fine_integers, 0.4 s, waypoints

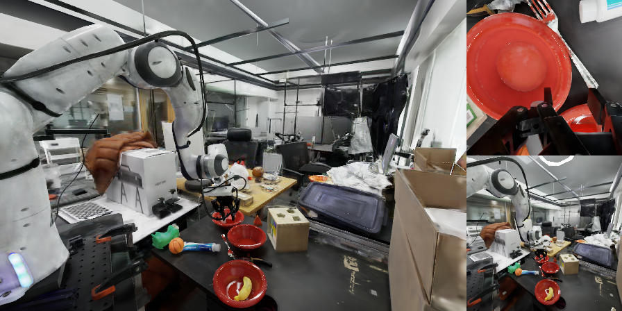R 604 96 118, 8 -16 -98, -58 79 -18, 42. Camera 169 -563 574, 56 80 -20, 82 -57 0
60431,9646,11834,-9652,29451,-2745,4244

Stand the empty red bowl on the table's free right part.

60908,9101,5207,-9348,29439,-2584,4205
